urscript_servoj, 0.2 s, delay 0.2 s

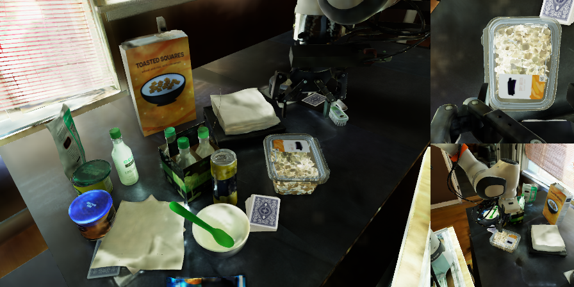R joints 15 -10 -26 -157 -3 144 51, 373 -52 186, -5 7 -100, 85 53 0, 88. Camera 206 496 533, 49 -63 -60, -81 -58 -5
servoj([0.2628, -0.1809, -0.4530, -2.7488, -0.0592, 2.5196, 0.8954])
rq_move(0)

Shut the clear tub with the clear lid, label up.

servoj([0.2526, -0.2119, -0.4541, -2.7528, -0.0705, 2.4882, 0.8965])
rq_move(1)
